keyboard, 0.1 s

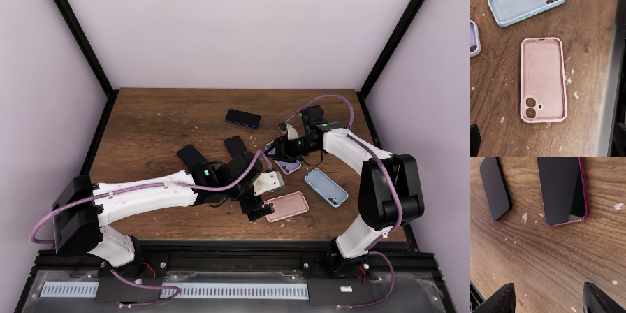R 127 729 477, -70 70 15, 71 68 19, 41. L 93 683 307, 66 74 16, 25 -1 -97, 88. Camera 845, 0 84 54, 100 -1 0

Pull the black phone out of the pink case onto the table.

-
